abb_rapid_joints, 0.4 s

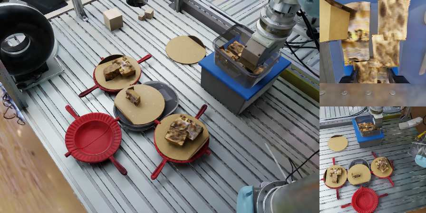R joints -43 -99 109 -101 -90 -44, 383 -196 145, 0 0 -100, 3 -100 0, 49. Camera 141 399 729, 44 -39 -81, -65 -76 2
MoveAbsJ [-42.6,-98.5,109.0,-100.9,-90.0,-44.1], vmax, fine, tool0;
g_MoveTo 48.9;

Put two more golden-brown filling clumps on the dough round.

MoveAbsJ [-42.6,-99.0,104.5,-95.7,-90.0,-44.1], vmax, fine, tool0;
g_MoveTo 7.6;
